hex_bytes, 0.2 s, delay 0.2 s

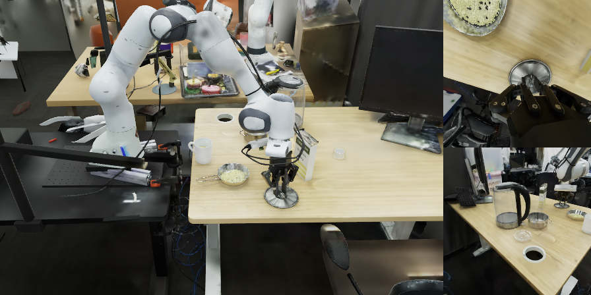R 203 874 987, 5 98 -17, 91 2 41, 30. Camera 899, 0 57 82, 100 0 0

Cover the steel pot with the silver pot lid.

8037FB7FF80180B801B12
